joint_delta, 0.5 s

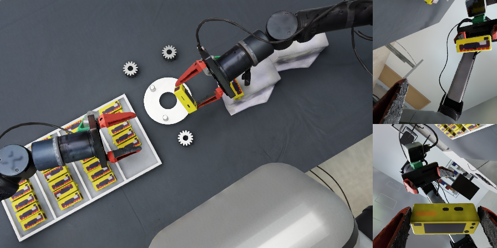R joints 20 122 -63 66 -28 51, 366 -100 241, -1 98 -20, -80 -12 -58, 60. L joints -22 138 -76 -66 43 -36, 360 46 234, -29 -94 -19, 56 -33 76, 86. Camera 217 8 919, 15 -10 -98, -55 -84 0

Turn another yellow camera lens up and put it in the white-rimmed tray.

R483615401742399191487 L551511554197401752501
